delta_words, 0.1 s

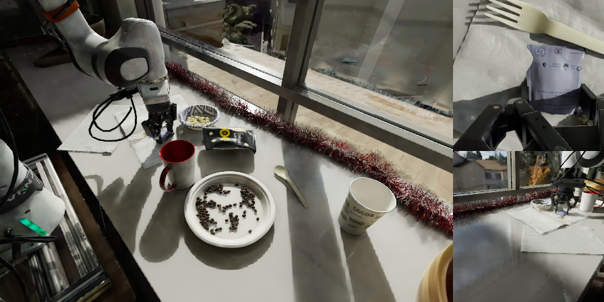R -202 477 598, 0 100 0, 44 0 90, 56. Camera 490, 1 67 74, 100 -1 0

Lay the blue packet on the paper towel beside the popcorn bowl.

R up 2 near 2 tipaway 0 close 18
